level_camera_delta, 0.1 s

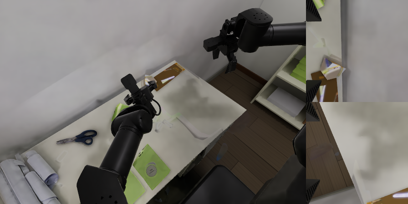R 357 610 647, 13 99 4, -31 0 95, 108. L -68 644 525, -17 64 75, 85 -29 44, 108. Camera 775, 0 82 57, 100 0 0

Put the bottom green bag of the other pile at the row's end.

R500500500500500500500 L460522489488471490499
